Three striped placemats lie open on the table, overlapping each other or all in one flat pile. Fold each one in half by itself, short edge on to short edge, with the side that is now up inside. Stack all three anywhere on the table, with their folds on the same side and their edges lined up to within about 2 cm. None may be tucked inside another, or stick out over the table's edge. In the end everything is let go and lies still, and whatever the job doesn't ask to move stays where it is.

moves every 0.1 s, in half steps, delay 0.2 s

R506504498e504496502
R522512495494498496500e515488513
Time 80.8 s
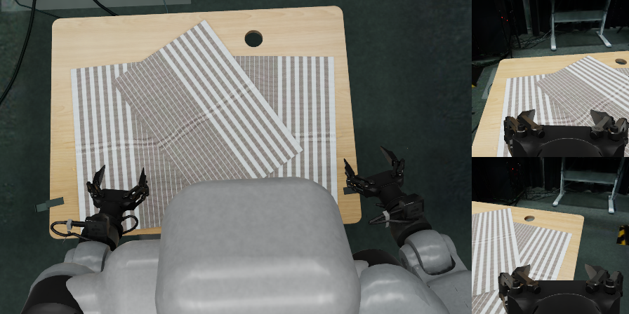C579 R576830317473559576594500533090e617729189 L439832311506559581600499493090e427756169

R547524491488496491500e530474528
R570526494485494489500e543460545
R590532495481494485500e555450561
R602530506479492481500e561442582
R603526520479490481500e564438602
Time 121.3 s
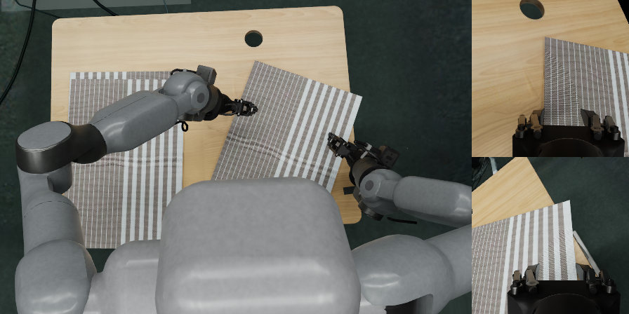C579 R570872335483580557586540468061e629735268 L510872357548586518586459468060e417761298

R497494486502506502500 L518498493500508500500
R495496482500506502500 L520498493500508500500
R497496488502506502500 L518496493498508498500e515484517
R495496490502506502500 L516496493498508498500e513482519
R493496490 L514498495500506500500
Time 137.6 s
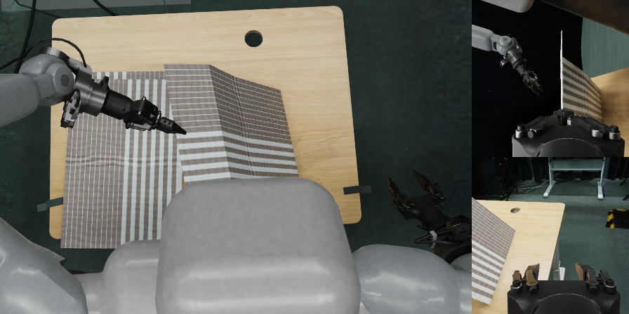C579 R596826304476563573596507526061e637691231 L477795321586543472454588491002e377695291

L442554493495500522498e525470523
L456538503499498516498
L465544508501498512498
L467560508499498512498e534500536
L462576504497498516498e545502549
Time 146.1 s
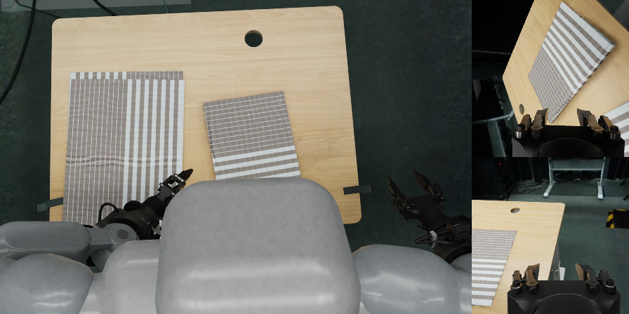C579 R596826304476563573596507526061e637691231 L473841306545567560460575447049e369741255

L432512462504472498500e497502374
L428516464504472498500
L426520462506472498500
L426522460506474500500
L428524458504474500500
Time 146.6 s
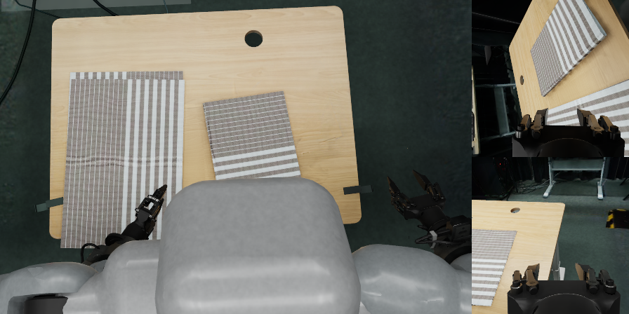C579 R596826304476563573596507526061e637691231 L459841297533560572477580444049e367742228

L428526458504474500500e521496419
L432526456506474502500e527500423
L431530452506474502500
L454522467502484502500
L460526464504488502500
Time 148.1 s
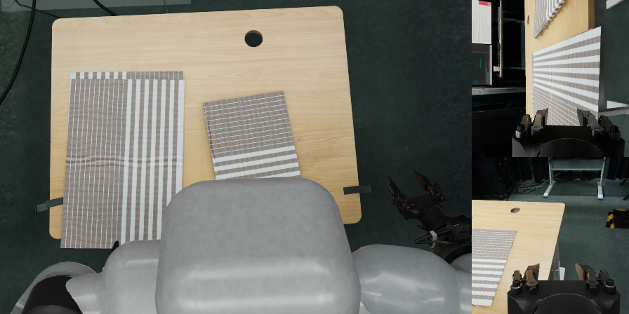C579 R596826304476563573596507526061e637691231 L432858267503541591501591459049e392749184

L492526473506500502500
L495522478
L495518482502500502500e527512488
L497514486504500502500e527512490
L491514483
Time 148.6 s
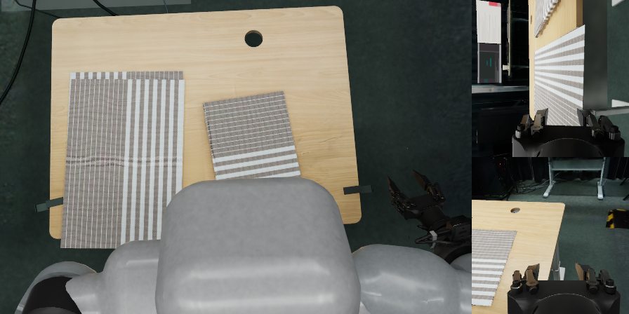C579 R596826304476563573596507526061e637691231 L431863261502535594501594465049e399753182

L493514486502502502500
L495512488504502502500
L497512488
L499508490
L498502496
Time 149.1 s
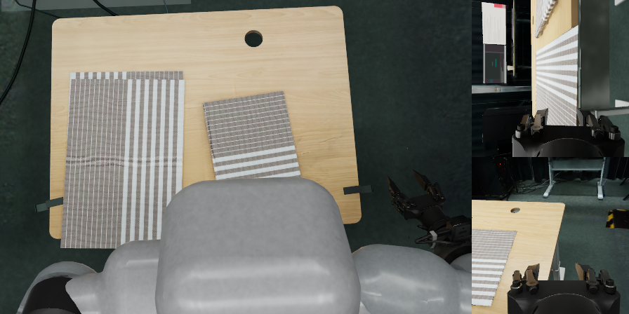C579 R596826304476563573596507526061e637691231 L430865259502532595500595468049e403756181

hold
hold
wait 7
L499526512504500500483
L499550524506500500483
L500544542506498500488
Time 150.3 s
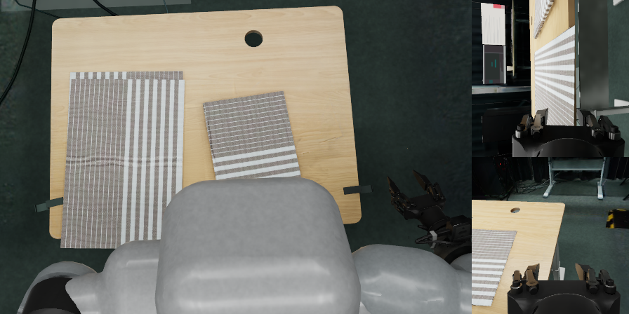C579 R596826304476563573596507526061e637691231 L430867258502531595500595469047e405758181

L499526548506500500500
L501504546
L502494540
L504470528
L507452524
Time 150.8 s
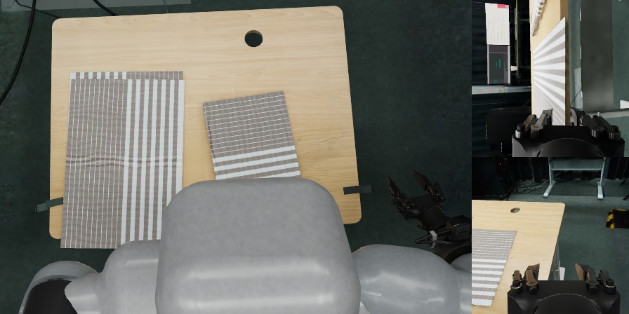C579 R596826304476563573596507526061e637691231 L430874266502528596499596472033e410766187

L506450528506498496500e485476483
L508454543508498496500e490486491
L506470536506498498500
L505484518
L504492508
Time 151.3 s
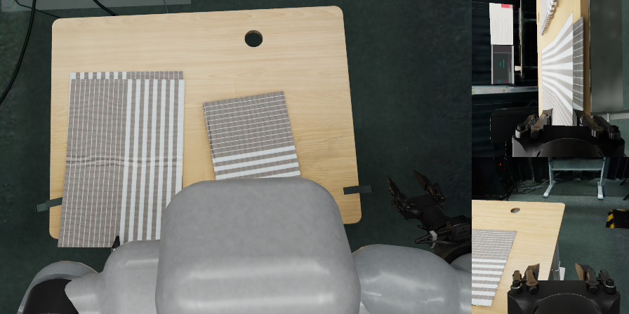C579 R596826304476563573596507526061e637691231 L430866273502526597499597474033e405762185

L504492506
L504492508
L504494508
L502496506
L502496504
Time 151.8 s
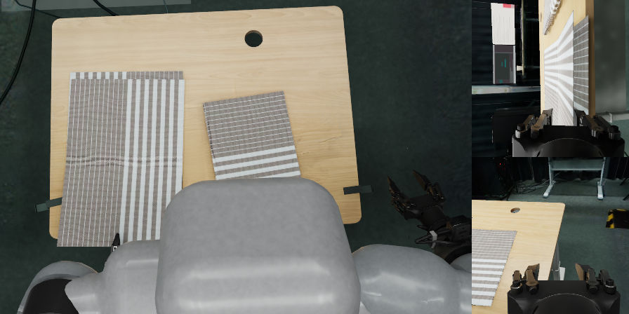C579 R596826304476563573596507526061e637691231 L430865274502525597499597475033e405762185

L502498504
hold
hold
hold
L500496502500500500467
L500492502500500500467
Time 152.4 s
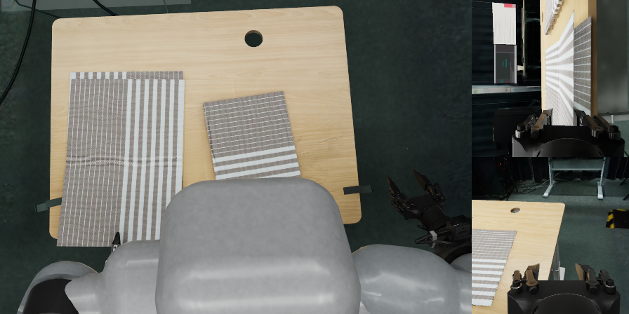C579 R596826304476563573596507526061e637691231 L430864274502525597500597475033e405762185

L500486504500500500478
L500486504
L500452528
L501418552
L502396570
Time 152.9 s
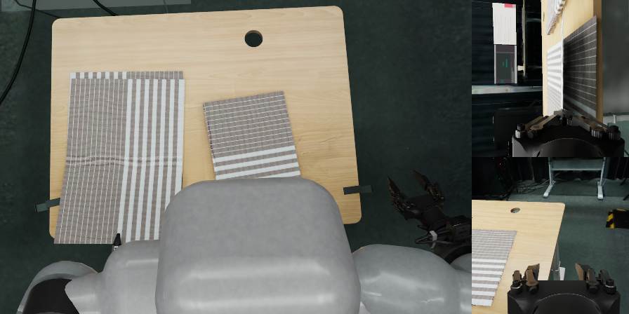C579 R596826304476563573596507526061e637691231 L430862275502525597500597475002e404760185

L506394572504500496498
L506396570506500496498e473460490
L508398571e483464487
L504400570
L504398574506500498498
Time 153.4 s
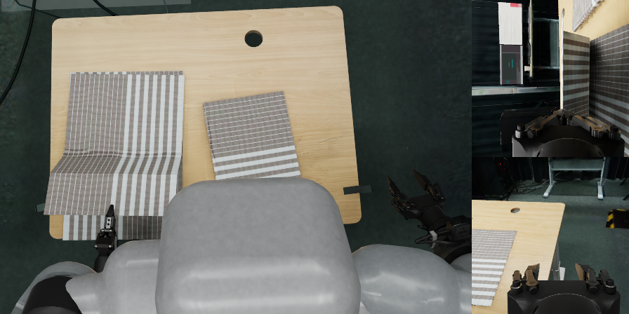C579 R596826304476563573596507526061e637691231 L430839292502524597499597476002e392749184

L506398574506500498498e486480499
L506402574e496486492
L502400574506500498498
L502400576508500498498
L500402576506502498498e498500504
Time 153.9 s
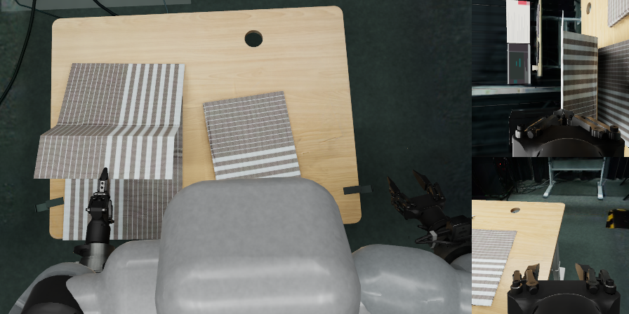C579 R596826304476563573596507526061e637691231 L431819308502523597500597477002e388744184

L495400578506504498498e502502498
L486400575506506500498
L486402575506510500498
L483400579508514500498e475490525
L481402577508516500498e479492523
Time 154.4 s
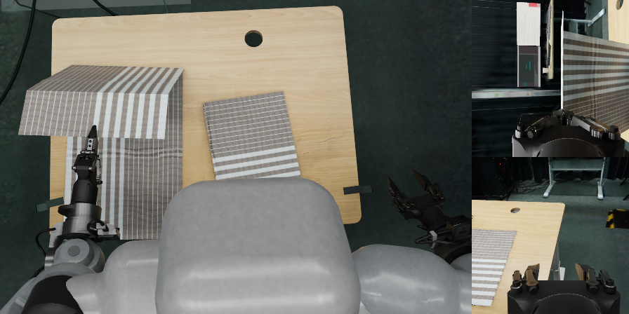C579 R596826304476563573596507526061e637691231 L429795329505520598499598480002e384742188

L483438547506508500498
L495472518
hold
hold
hold
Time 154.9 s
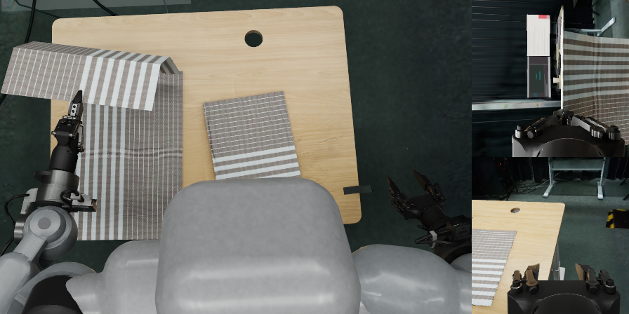C579 R596826304476563573596507526061e637691231 L426780340513516598498599484002e379740192

hold
hold
hold
hold
L532498500500516500498
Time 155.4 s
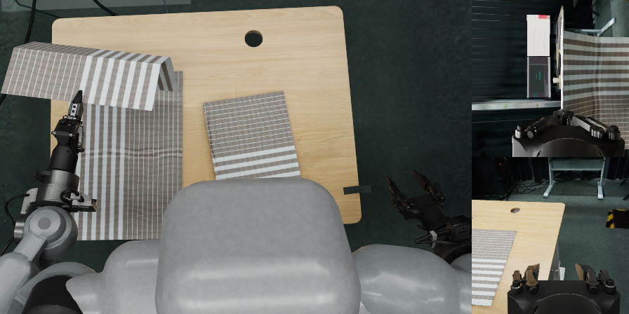C579 R596826304476563573596507526061e637691231 L426780340513516598498599484002e379740193

L562498500500532500498
L568502498500538500498
L562508500500538502498
L528510502500522502498
L530512500500520502498
